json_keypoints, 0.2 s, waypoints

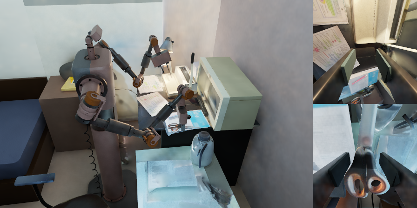R 522 -177 97, 8 0 -100, -3 -100 -1, 51. L 506 359 239, 37 0 -93, 93 0 37, 35. Camera 198 -1307 1071, 11 82 -56, 99 -14 0
{"right": {"points": [512.8, -177.6, 216.6, 523.4, -141.5, 97.2, 521.3, -212.8, 96.7]}, "left": {"points": [461.7, 358.7, 350.9, 531.3, 358.6, 249.5, 480.2, 358.6, 229.2]}}

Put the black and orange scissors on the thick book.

{"right": {"points": [521.0, -143.4, 219.7, 532.9, -111.1, 100.3, 528.4, -175.4, 99.8]}, "left": {"points": [459.7, 360.9, 349.4, 529.2, 360.8, 247.8, 478.1, 361.0, 227.7]}}
